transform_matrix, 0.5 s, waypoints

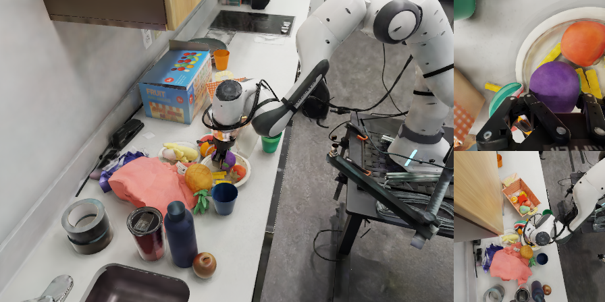R 635 268 32, 13 -20 -97, 10 98 -19, 58. Camera 378 1057 850, 21 -70 -68, -96 -29 -1
matrix: -0.987 0.095 0.129 0.635 0.068 0.977 -0.203 0.268 -0.145 -0.192 -0.971 0.032; gripper: 0.058

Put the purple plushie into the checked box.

matrix: -0.986 0.100 0.137 0.638 0.075 0.981 -0.176 0.263 -0.152 -0.164 -0.975 0.109; gripper: 0.017
